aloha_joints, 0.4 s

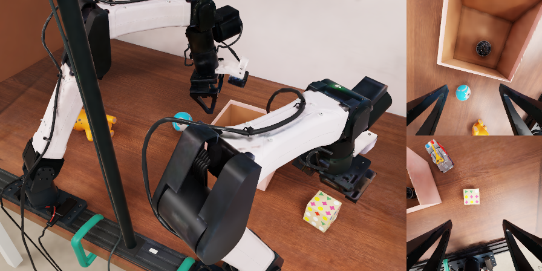R joints -22 62 55 -63 -2 -5, 215 -330 178, 34 -10 -93, -29 -96 0, 84. L joints -31 124 119 -77 8 44, 379 5 156, 4 -18 -98, -96 -27 1, 87. Camera -318 -332 717, 66 35 -66, 46 -89 0
[-0.535, 2.172, 2.080, -1.348, 0.132, 0.772, 0.88, -0.392, 1.082, 0.953, -1.097, -0.029, -0.092, 0.85]

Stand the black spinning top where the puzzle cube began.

[-0.641, 2.336, 2.322, -1.454, 0.129, 0.838, 0.89, -0.392, 1.082, 0.953, -1.097, -0.029, -0.092, 0.85]
